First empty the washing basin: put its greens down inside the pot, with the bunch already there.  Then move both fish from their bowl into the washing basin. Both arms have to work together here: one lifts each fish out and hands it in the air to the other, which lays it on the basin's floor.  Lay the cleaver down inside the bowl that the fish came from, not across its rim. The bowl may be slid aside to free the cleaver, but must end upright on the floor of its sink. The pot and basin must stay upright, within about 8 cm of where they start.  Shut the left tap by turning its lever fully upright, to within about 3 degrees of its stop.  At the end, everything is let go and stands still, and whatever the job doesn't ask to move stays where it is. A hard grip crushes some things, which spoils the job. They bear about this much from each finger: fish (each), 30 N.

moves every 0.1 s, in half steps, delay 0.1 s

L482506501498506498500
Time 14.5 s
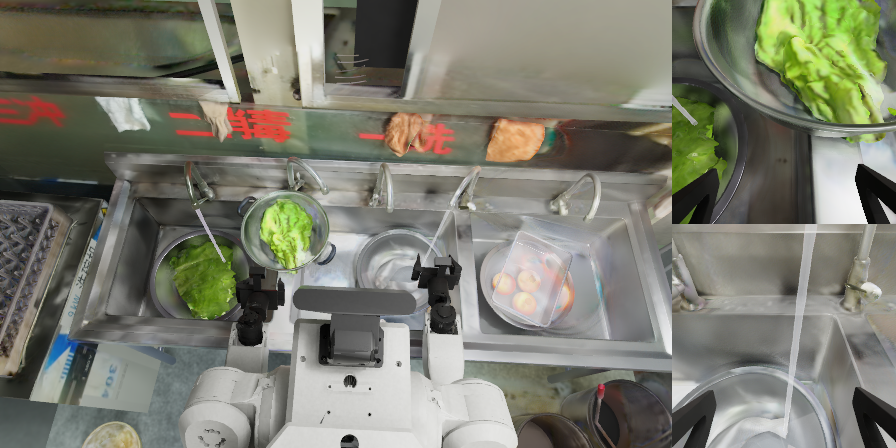C564 R573806373507532595600499493089e557801214 L447810358503561579600502495090e441793207

L474514502496514496500
L436522502494526498500
L418532501490536499500
L414536503488548503500e295452530
L412536505488558509500e270430546
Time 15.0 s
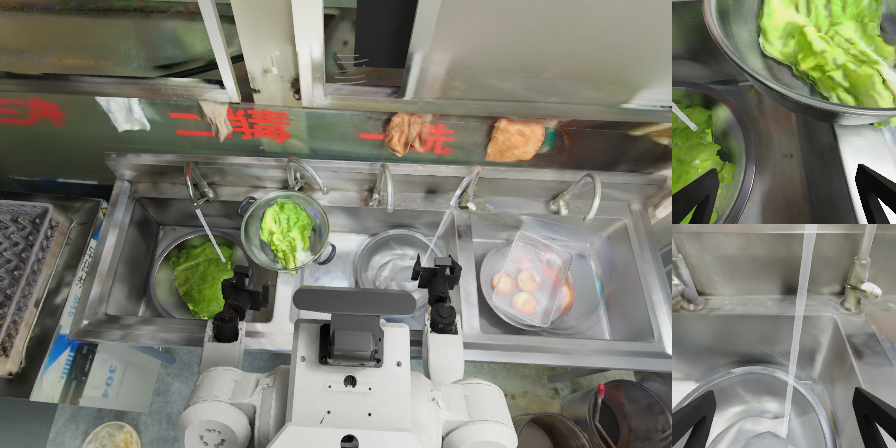C564 R573806373507532595600499493089e557801214 L436812358517563576598498480090e425792210

L420532509489570513500e255412563
L424534509487580517500e246394581
L422532511485588521500e243378599
L419532511485598525500e243364619
L417530513486606529500e248354639
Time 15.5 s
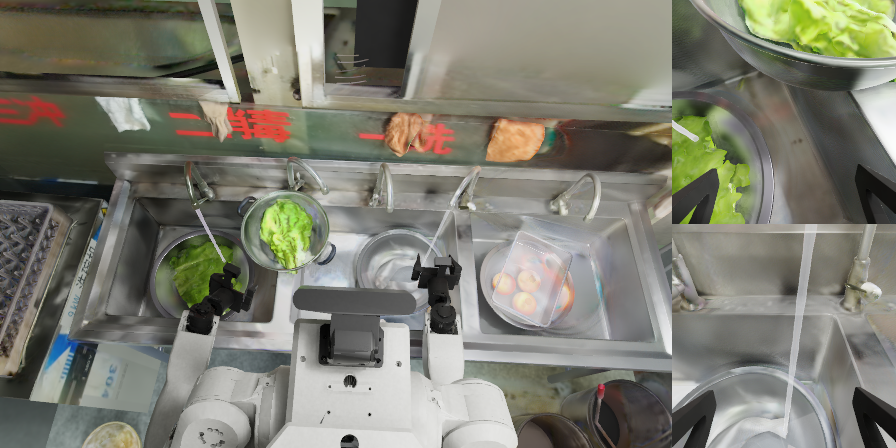C564 R573806373507532595600499493089e557801214 L429816359533567566589501454090e398783215

L415532511484612531500e257344657
L411532511484620535500e268338672
L407532512482626537500e281332687
L402532510482630539500e296328700
L396532510481634543500e312324714
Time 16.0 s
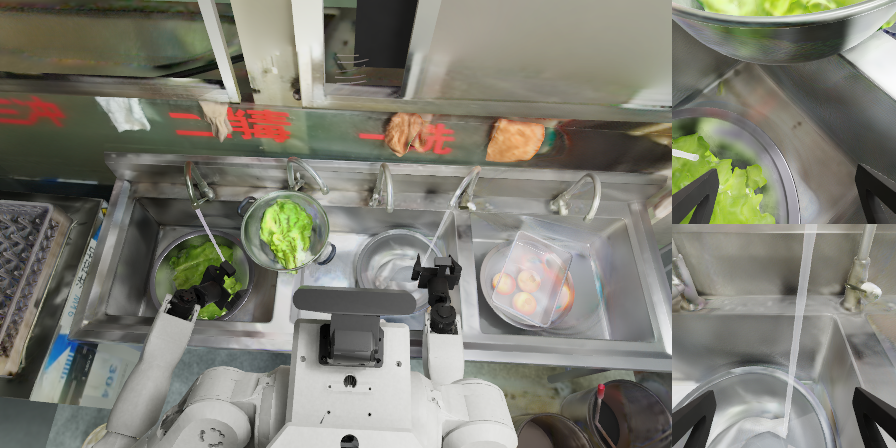C564 R573806373507532595600499493089e557801214 L424819360548571551568506427090e376771227

L392532510481640545500e329322725
L388530509481638545500e351330723
L386524507483622543500e376348698
L380520507485616543500e399362686
L380516507486602541500e419380661
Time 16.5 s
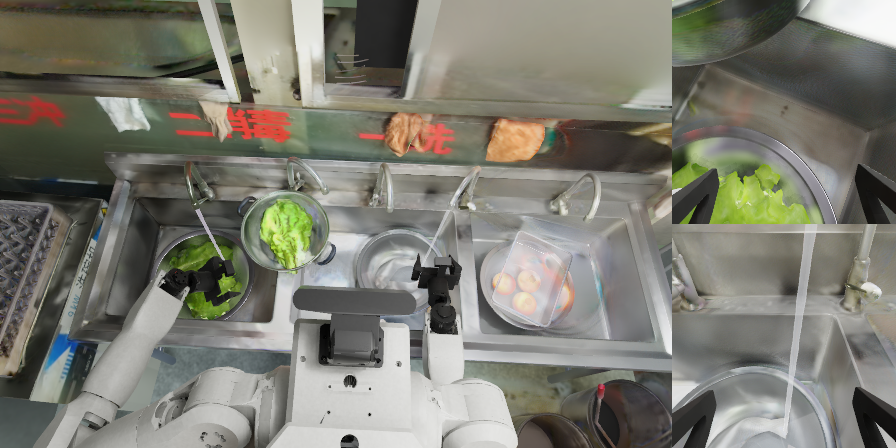C564 R573806373507532595600499493089e557801214 L421823361558578525530508405090e360759246

L384512509488592539500e440404640
L395508512490576533500e461430613
L409504515492568529500e480458593
L427504516495554522500e490478571
L439506516495552520500e502498562
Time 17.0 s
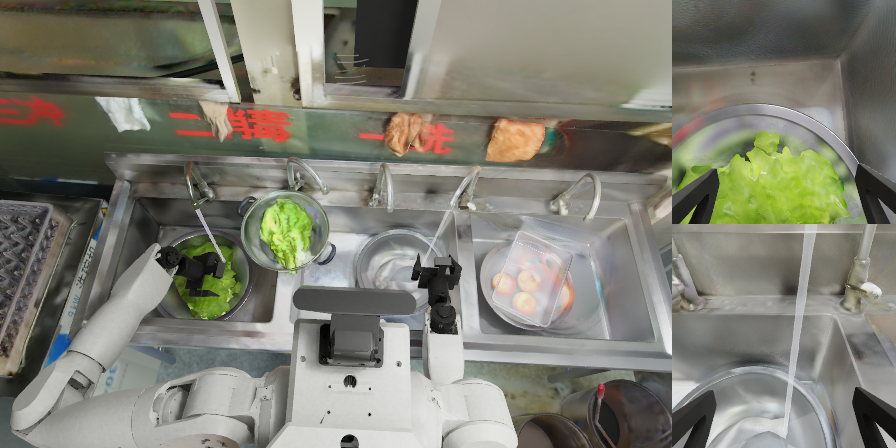C564 R573806373507532595600499493089e557801214 L408826361548588493480503402090e352748266

L453506515497542516500e507508548
L457510517497548514500e513520549
L459512520497552514500
L459526522497556512500e523532555
L461540520496560508500e525536557
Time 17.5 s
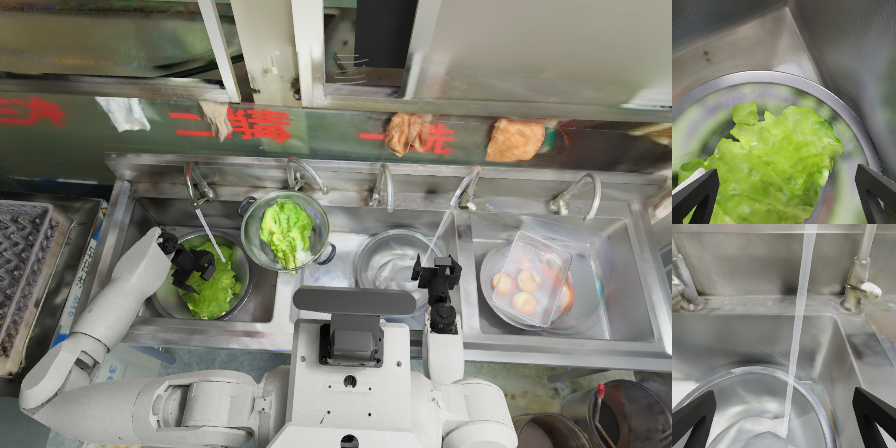C564 R573806373507532595600499493089e557801214 L398828362532591476449495414090e354750275

L457568517494564500500e534544560
L451592517492564494500e544554566
L457608515494558492500e544554560
L467614512495550490500e545552553
L488592507502532494500e530534534
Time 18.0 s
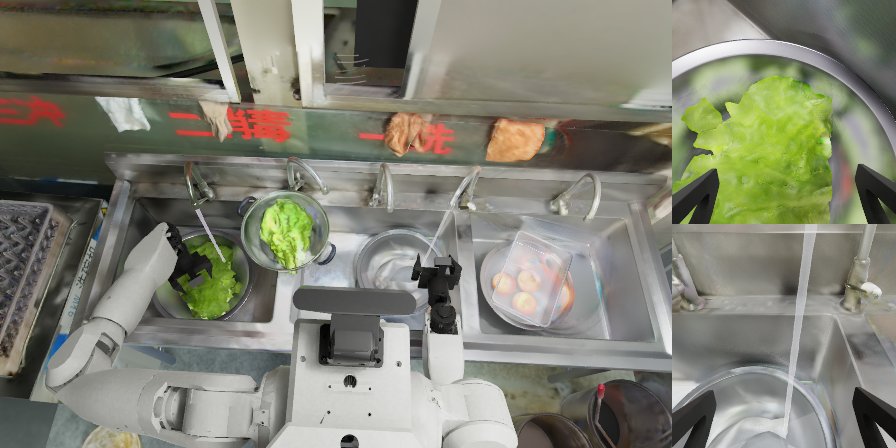C564 R573806373507532595600499493089e557801214 L387844363518590460417492445090e359757285

L506556506506512498500
L512522501504504498500
L502510498e498494506
L504504500
hold
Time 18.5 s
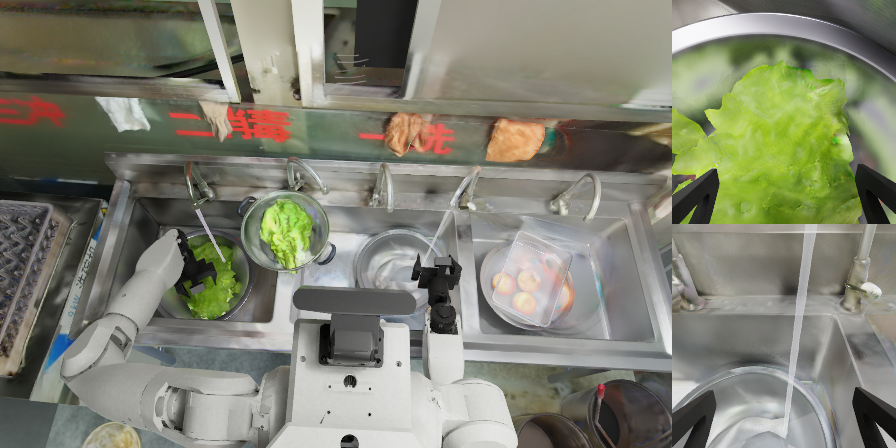C564 R573806373507532595600499493089e557801214 L388855363517590459412495454090e363762288

hold
L500506498
L502506498
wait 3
L500518496504502500500
L502536492508506500500
L501560484510510499500e485470519
L493568486514512499500
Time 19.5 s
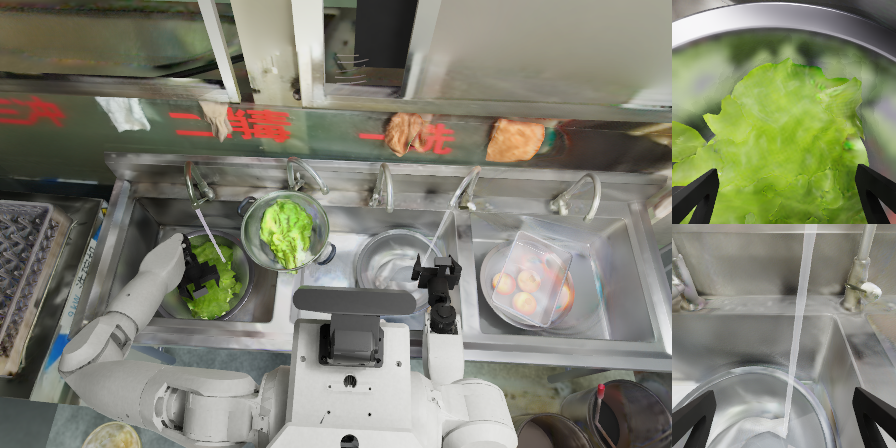C564 R573806373507532595600499493089e557801214 L390864360516591462410498457090e362760290

L490552499512508501500
L498536502508504500500
L507542490
L515546485
L517544481e509508514
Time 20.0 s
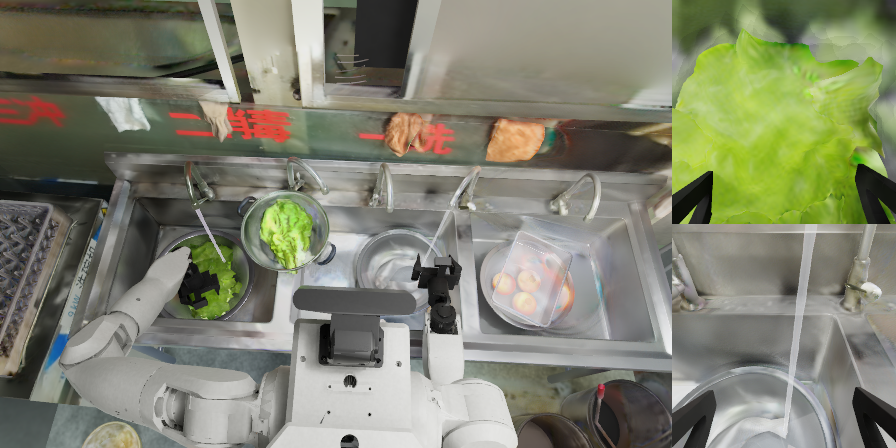C564 R573806373507532595600499493089e557801214 L387874360514594469408500461090e362759291

L513540479e507502516
L500520492500502504460
L496504506502500502460
L492502502500500504460
L494502500500500502460
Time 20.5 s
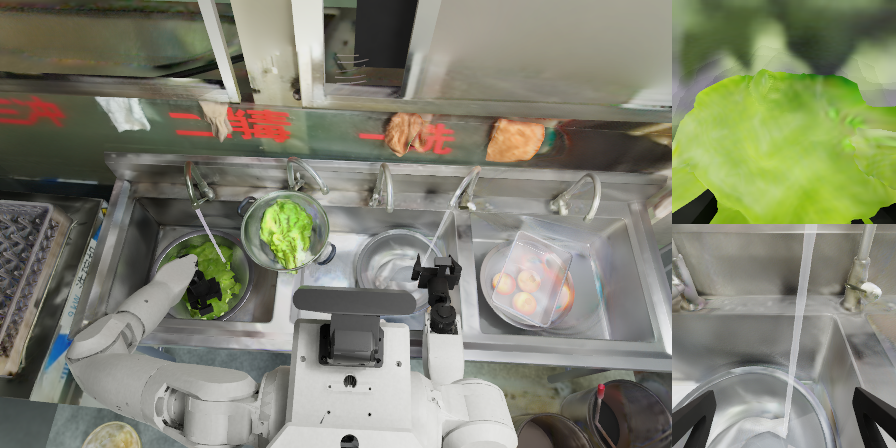C564 R573806373507532595600499493089e557801214 L390880356515593468408502462064e364761292

L494502500500498502460
L494502500500498502460
L494502500
L494500500
L496500500
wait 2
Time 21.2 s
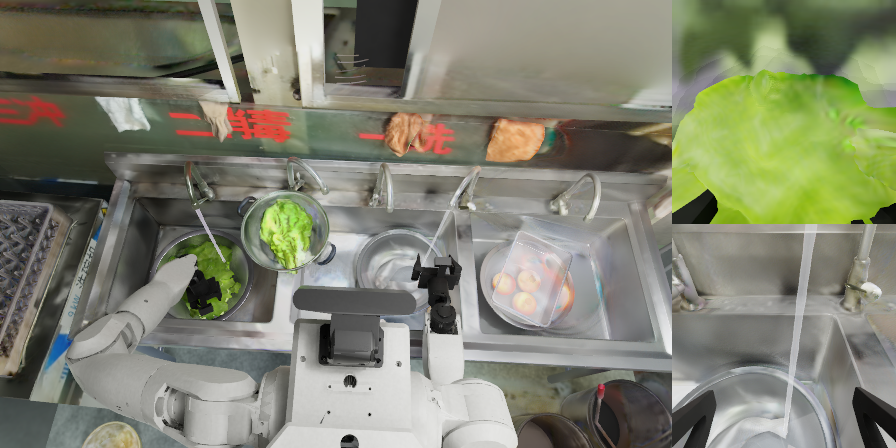C564 R573806373507532595600499493089e557801214 L390880357515593468408502461064e364761292

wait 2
R492506500496494500500 L496482506
R484514503490490501500 L495466512
R470526506482480503494 L499444516
R461530510478472503494 L495424520500500498490
R449538513472464502491 L505396524498494502490e464434508
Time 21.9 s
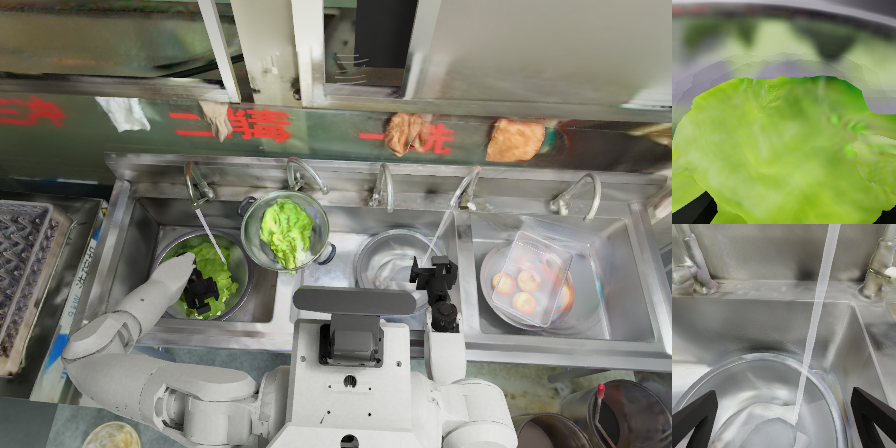C564 R569810373497540592600501503085e562801216 L388875356512593465408498461064e361757292

R447542515470460502494 L515380521496488504490e462426506
R453540515472456496491 L521354519502484504490
R463538512473456490494 L517346511506484504490
R474534508479452481500e645480576 L506344500510484503490
R484530507483450477500e653466581 L501348490512484503490
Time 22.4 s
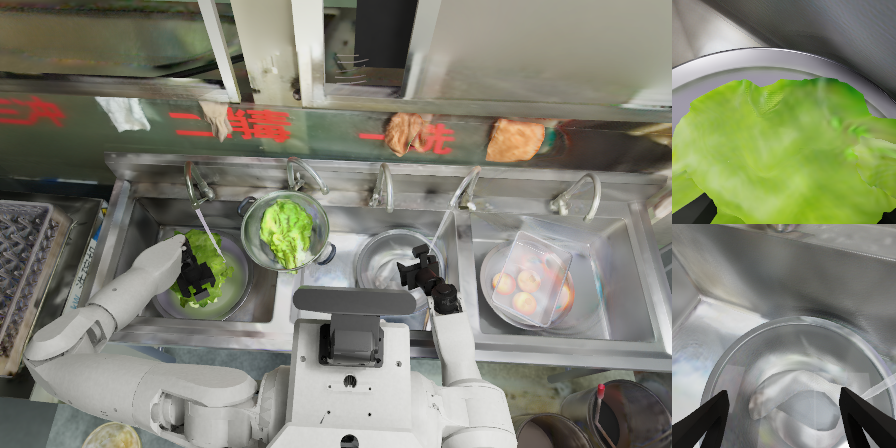C564 R554820375466562571592504540071e586801230 L390842358511594467415491448063e351737288

R496526502486446469500e663450584 L511350485516486503490
R500528500488442463500e668436594 L521344485516486503490
R506526500492438458500e668424602 L548348491520492501490
R512528499491434454500e665414612 L570356496522498501490
R516528497491430452500e656406623 L600384500522506501490
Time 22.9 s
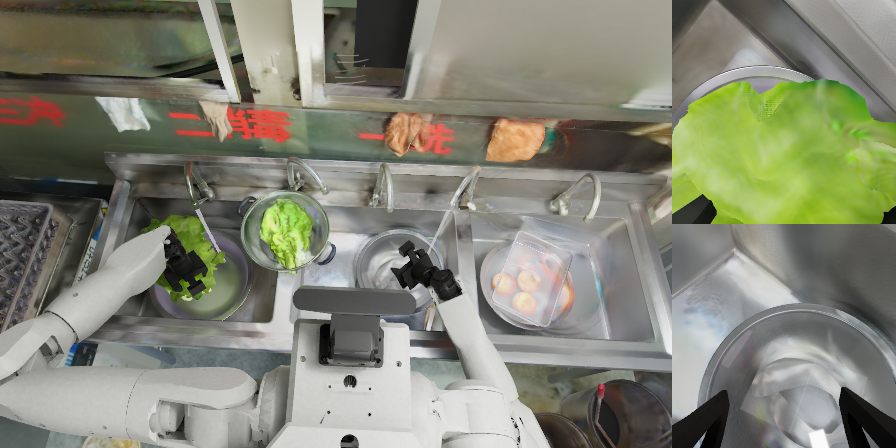C564 R550825374457572555576496565071e608795243 L395812355509597479421494439063e344718280

R520528499493428450500e642402628 L620410501520512501490
R524526503493428448500e622402631 L640428504520518497490
R528524504495428448500e600408630 L649434507520522497490
R529526512493428446500e576418636 L648442523518530499490
R529530518489428445500e554428641 L650452533514538497490
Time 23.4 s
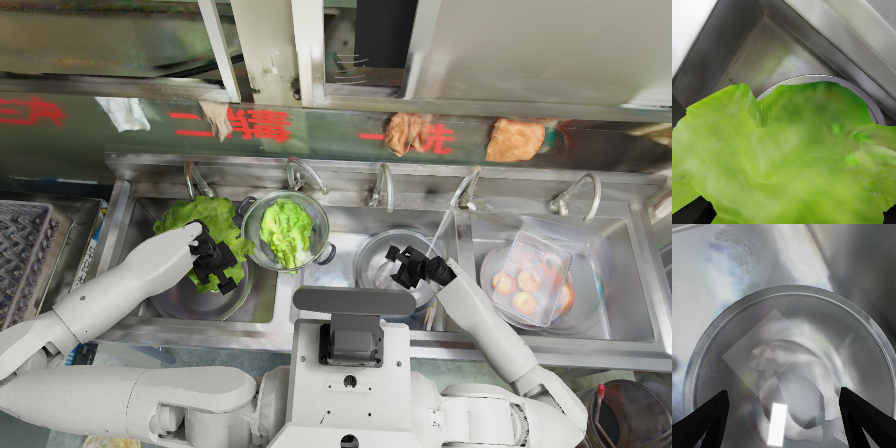C564 R548830373458585534540484590071e627783263 L425791356503600495414500449063e347721286

R532536538484430439500e528440661 L643474552506550496490e569636614
R536542558480430433500e503448678 L638488570502560498490e590638631
R539548582474432427500e476456702 L627502579498564498490e596620635
R542554608469434420500e449460723 L623514583494566498490e602600638
R543554620469438418500e433462724 L611508578494560496490e592570625
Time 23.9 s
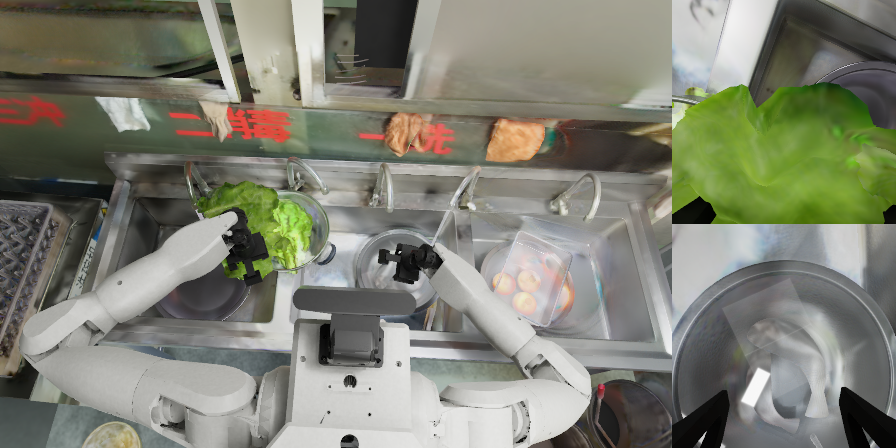C564 R550836376471594517512486598071e629778280 L443791365501600493404499474063e356737303

R542552628469442418500e417462725 L596502568496550496490e577540610
R537562618472450426500e414470701 L571494550500534496490e549508579
R539574610476458431500e412478676 L544486529504518496490e523486547
R538572596483466443500e422484643 L517480515504506496490
R529568578487476457500e432492608 L502484506
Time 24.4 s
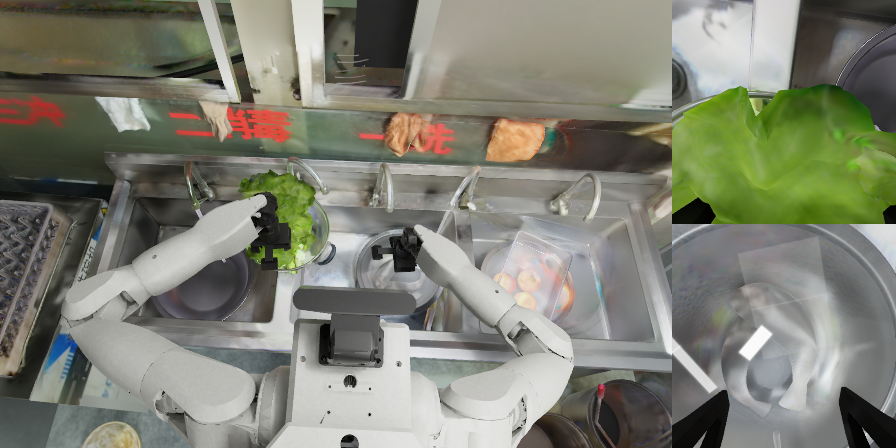C564 R553848386494600502489497599071e622777299 L455792374500600490400499494063e366743318

R517542557492484472500e450494573 L504492500e492476504
R504512536499494488500e474496536 L508494498e494478506
R493492514 L506486506
L504490504
R504500500 L502502496
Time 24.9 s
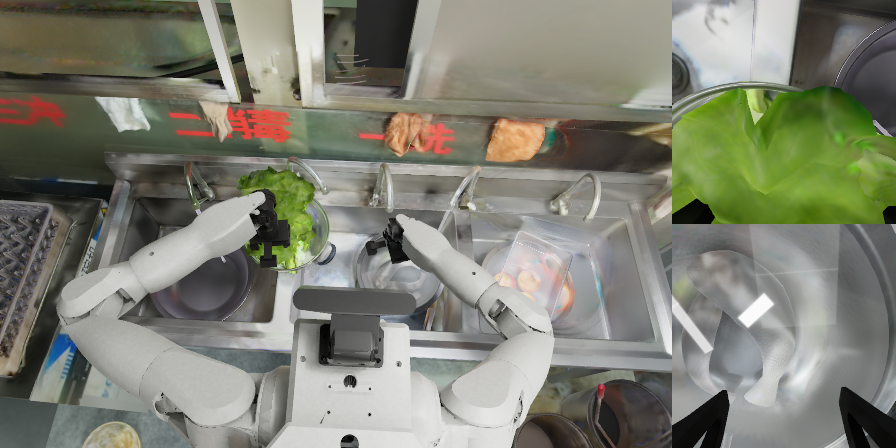C564 R552853393506600500481501598071e614776310 L455791375501600491400500494063e365740319

R504500500 L502506494
hold
L502496502
hold
hold
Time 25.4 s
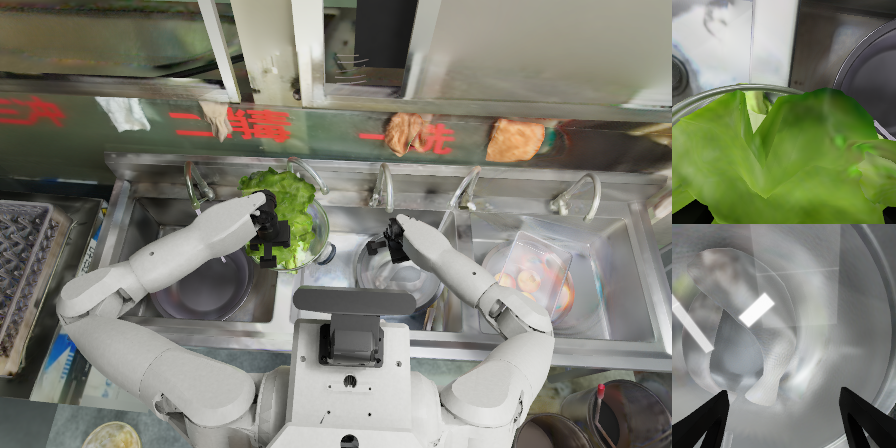C564 R553853393506600500481501598071e614776310 L455791374500600491400500495063e365740319

hold
hold
hold
hold
hold
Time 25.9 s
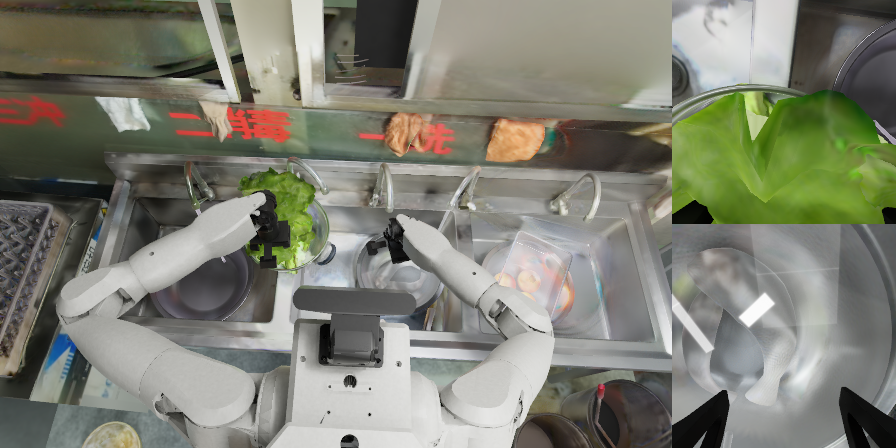C564 R553853393506600500481501598071e614776310 L455791374500600491400500495063e365740319

hold
hold
hold
hold
hold
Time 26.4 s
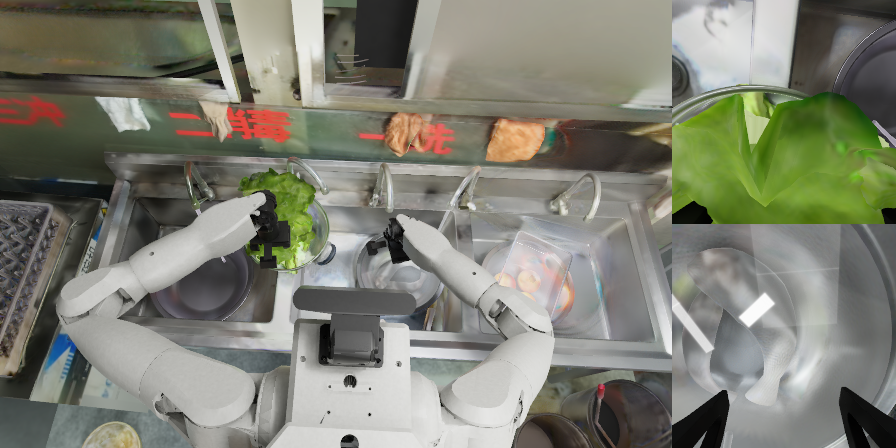C564 R553853393506600500481501598071e614776310 L455791374500600491400500495063e365740319

L506512504496500500490
L512524507492500498490
L523544513486502499490
L529556516482502499490e535502546
L527554512484500499490e529492542
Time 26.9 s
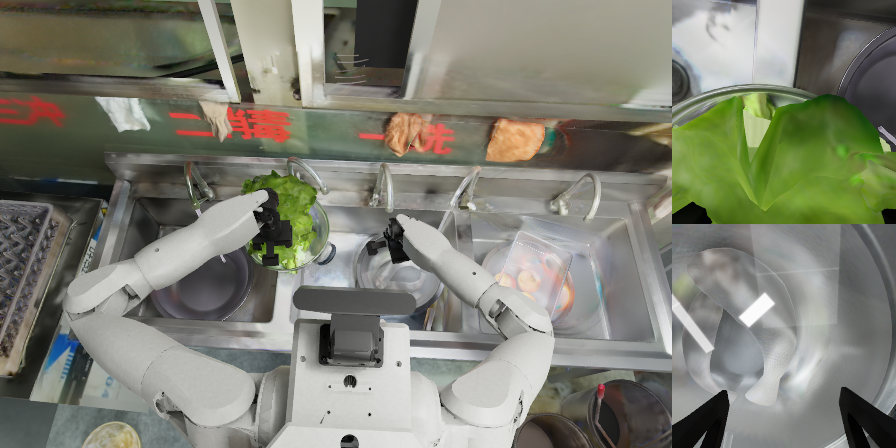C564 R553853393506600500481501598071e614776310 L456797376501599485400500495063e367741321

L517538515492500498490e520486533
L509526517
L505522516
L502530504
L504534498e507494512
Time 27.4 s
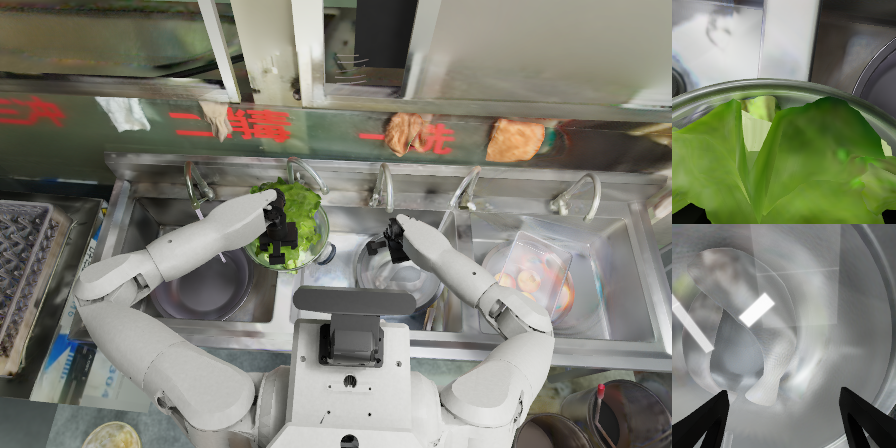C564 R553853393506600500481501598071e614776310 L459806378501598479400500495063e371741326

L502524498498500500528e505490512
L498504504498500502528
L501492510500500502524
L502498506500500500505
L502504498
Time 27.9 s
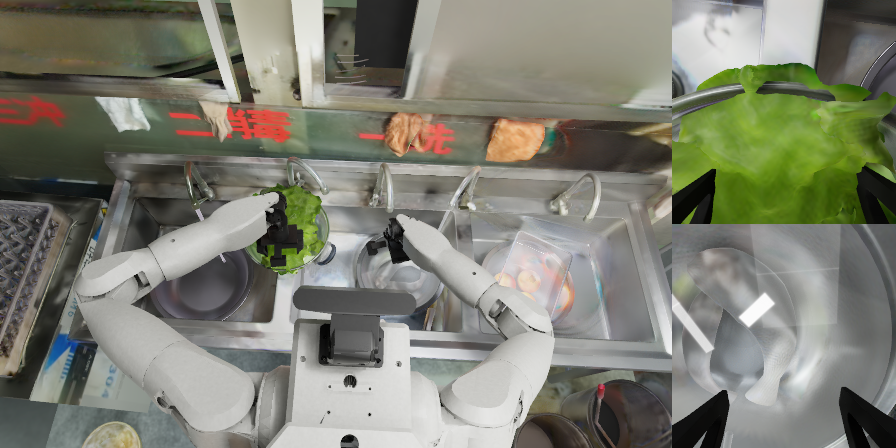C564 R553853393506600500481501598071e614776310 L459809377501598479400500495089e371740327

L502506498
L500506498
hold
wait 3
R502512498498494500500 L500482500
R504524496498488498500 L500464500
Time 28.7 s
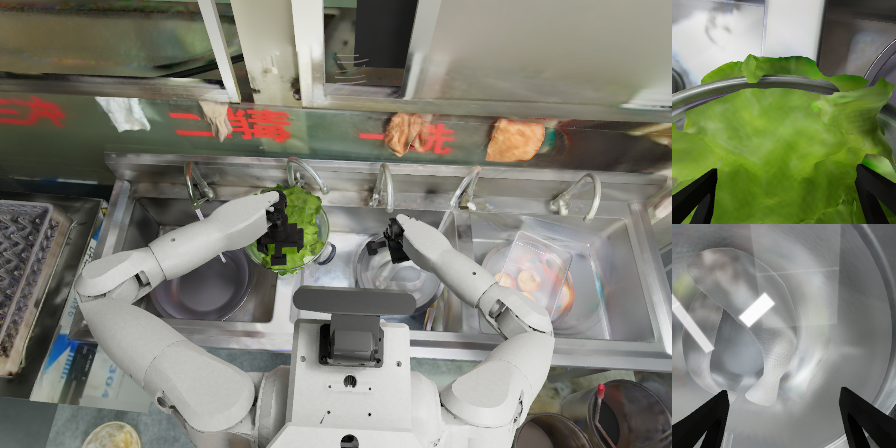C564 R553853393506600500481502598071e614776310 L460809378502598479400501495089e371739328

R508544498498478496500 L500432500
R510560491498468496500 L500406502e487444511
R510566493498470496500 L506406502500488496500e485438511
R504564496498476496500 L506414500496480496500
R496562498498486498500 L511444489490470493500
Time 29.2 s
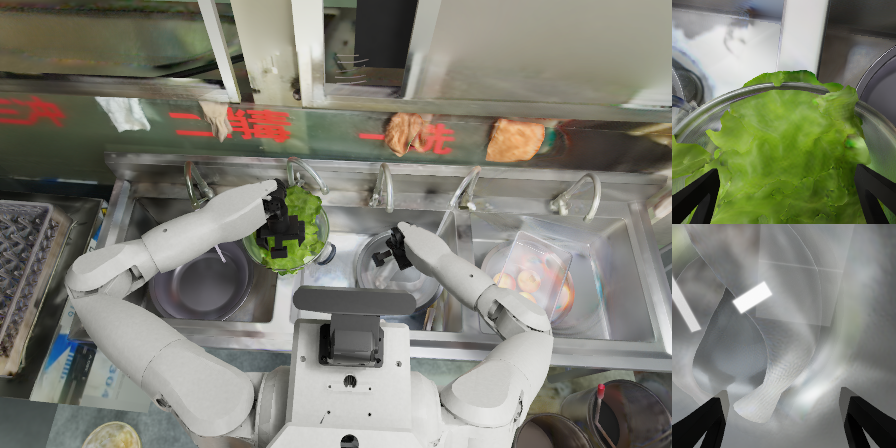C564 R559867392511599499460506591071e613778310 L462790377506597476401503489089e370732330

R490558499500492500500 L519472479483464491500
R490546501 L522486471477458489500e487484491
R492538496 L526484468477454489500e483484487
R492532494 L523478475479452489500
R492526496 L525468480481454487500
